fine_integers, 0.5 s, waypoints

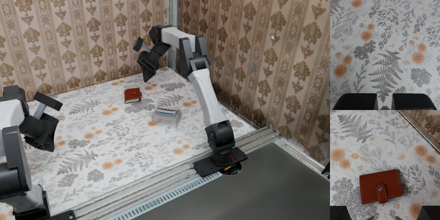R 533 -273 100, 34 53 -77, 85 -53 2, 33. L 201 218 120, 33 -56 -76, -88 -48 -3, 0. Camera -630 252 762, 74 -39 -55, -47 -88 0
53270,-27274,9976,-23505,-13173,-8519,3315,20067,21755,11968,22888,-13759,8662,0

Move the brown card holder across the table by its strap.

54276,-27020,7189,-22835,-13806,-7801,3312,19132,21684,10868,22783,-13784,8111,0
